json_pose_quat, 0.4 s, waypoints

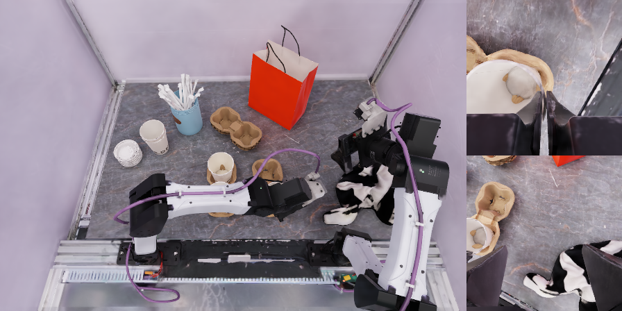R 218 -274 303, 72 40 -56, 50 -87 1, 85. L 125 -130 114, 33 -50 -80, -91 -41 -12, 5. Camera -172 4 953, 49 3 -87, 1 -100 -3
{"right": {"position": [0.218, -0.274, 0.303], "rotation": [0.114, -0.854, -0.231, -0.453], "gripper": 0.085}, "left": {"position": [0.125, -0.130, 0.114], "rotation": [0.120, 0.787, -0.531, 0.290], "gripper": 0.005}}

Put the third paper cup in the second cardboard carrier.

{"right": {"gripper": 0.086}, "left": {"position": [0.128, -0.126, 0.116], "rotation": [0.118, 0.787, -0.533, 0.288], "gripper": 0.002}}
